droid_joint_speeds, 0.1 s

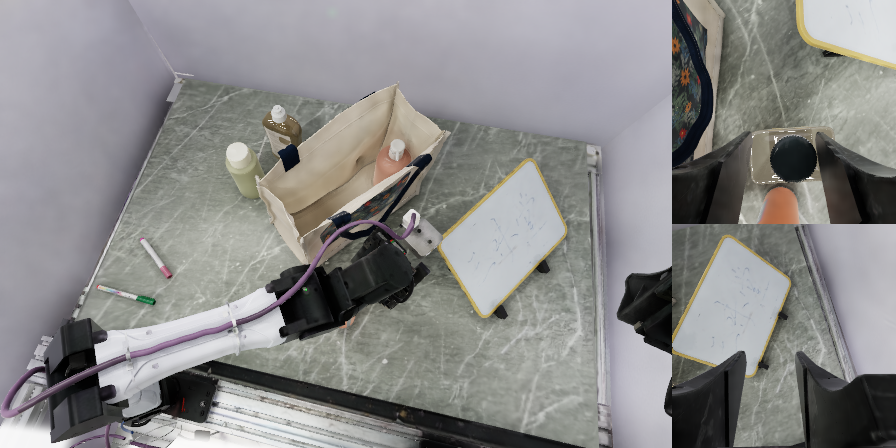R joints -13 66 93 -56 1 0, 290 -374 384, 85 -21 -48, -24 -97 0, 43. L joints -56 103 84 -18 -16 -11, 311 -88 182, 65 -48 -59, -60 -80 -2, 54. Camera 127 -34 811, 35 10 -93, 22 -98 -2

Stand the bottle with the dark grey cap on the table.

[0.00, 0.00, 0.00, 0.00, 0.00, 0.00, 0.52, 0.01, -0.03, 0.36, -0.72, 0.03, -0.01, 0.41]
